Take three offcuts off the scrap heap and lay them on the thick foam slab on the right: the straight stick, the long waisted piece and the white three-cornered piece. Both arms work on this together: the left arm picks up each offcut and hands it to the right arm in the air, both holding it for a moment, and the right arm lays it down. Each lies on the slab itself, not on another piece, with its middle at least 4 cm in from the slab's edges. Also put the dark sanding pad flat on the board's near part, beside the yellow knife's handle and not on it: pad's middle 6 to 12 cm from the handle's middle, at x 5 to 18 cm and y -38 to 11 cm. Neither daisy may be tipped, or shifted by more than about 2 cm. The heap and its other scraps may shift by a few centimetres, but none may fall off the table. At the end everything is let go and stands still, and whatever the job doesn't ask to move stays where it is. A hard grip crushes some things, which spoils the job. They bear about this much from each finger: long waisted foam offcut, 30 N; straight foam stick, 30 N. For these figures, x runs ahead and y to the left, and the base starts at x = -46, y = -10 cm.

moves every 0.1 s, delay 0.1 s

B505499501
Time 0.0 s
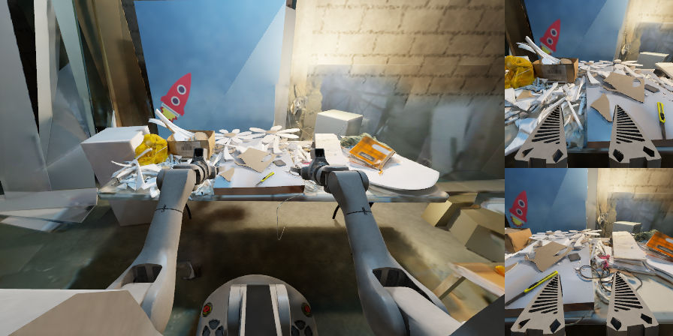C530 R566609442496541591600500505119e555591286 L449613443503543590600496499119e440590287 E500530

B510498503
B514497505
B518496505
B520495506
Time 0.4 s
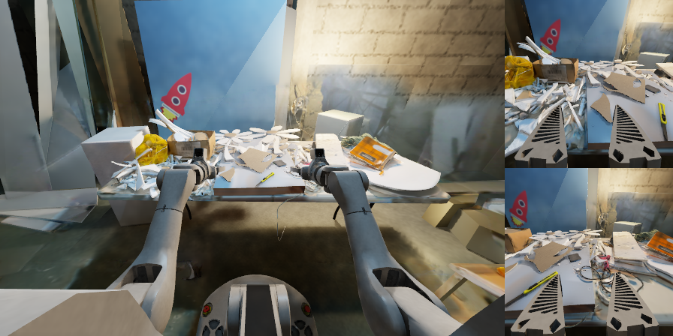C531 R564612436496541591600500505119e553594280 L448616437503543590600496499119e438593281 E500530

B521494506
B521494506
B521493506
B521493506
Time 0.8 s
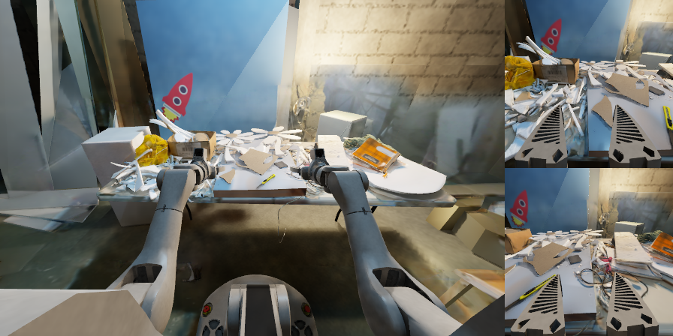C530 R563611441496541591600500505119e552592285 L446614442503543590600496499119e437591286 E500530

B521493506
B521493506
B521494506
B521494506
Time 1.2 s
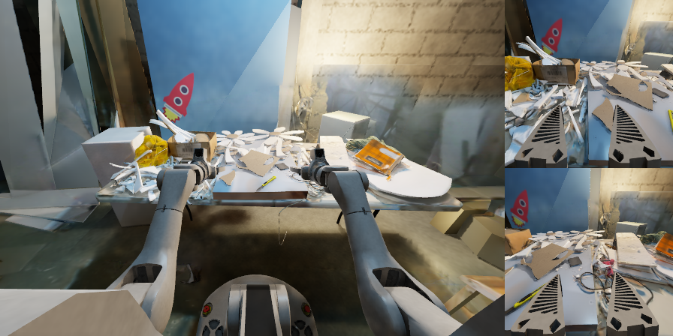C531 R566611440495541591600500505119e556592284 L449614441502543590600496500119e441592285 E500530

B521494506
B521494506
B522494506
B522493506
